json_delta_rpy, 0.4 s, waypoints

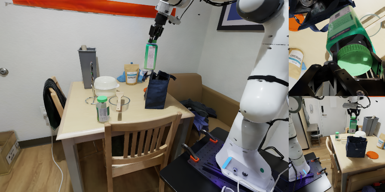R 646 -42 480, 29 12 -95, -32 95 2, 58. Camera -55 644 537, 67 -62 -42, -66 -75 7

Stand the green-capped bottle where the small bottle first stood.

{"arm": {"position": {"x": 65.0, "y": 156.0, "z": -34.8}, "rotation": {"roll": -1.8, "pitch": 0.9, "yaw": 0.6}, "grip": 0.20}}
